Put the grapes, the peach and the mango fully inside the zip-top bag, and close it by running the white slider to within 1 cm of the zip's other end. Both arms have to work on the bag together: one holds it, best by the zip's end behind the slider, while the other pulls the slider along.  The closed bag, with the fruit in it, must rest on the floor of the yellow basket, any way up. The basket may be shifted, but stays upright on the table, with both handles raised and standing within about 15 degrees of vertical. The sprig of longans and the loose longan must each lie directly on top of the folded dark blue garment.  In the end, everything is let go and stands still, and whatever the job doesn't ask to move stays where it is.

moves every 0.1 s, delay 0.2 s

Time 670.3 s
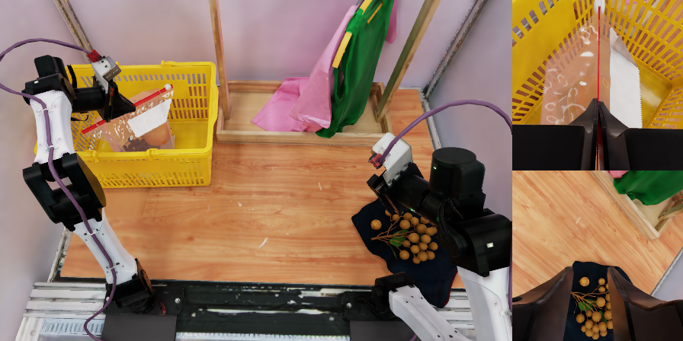C559 R561661342458552574569466564035 L417683410571546553561497421002

hold
hold
hold
hold
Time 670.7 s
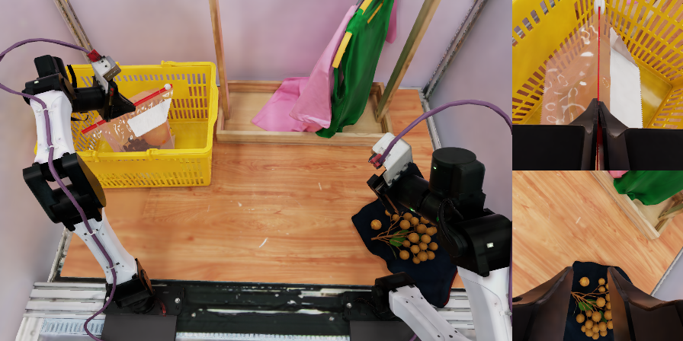C559 R561661342458552574569466564035 L417683410571546554561497421002

hold
L500500500500500500529
L500499500500500500529
L501499500500500500524
L502497499
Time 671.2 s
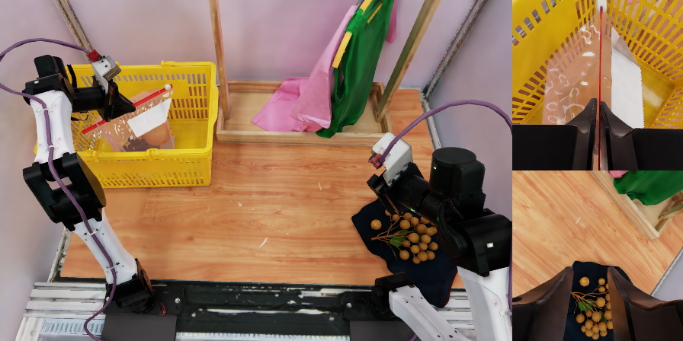C559 R561661342458552574569466564035 L416684411570546554562498421028

L501497499
L501497499
L501497499
L500485498
L498474497501499500500
L495464496502497501500
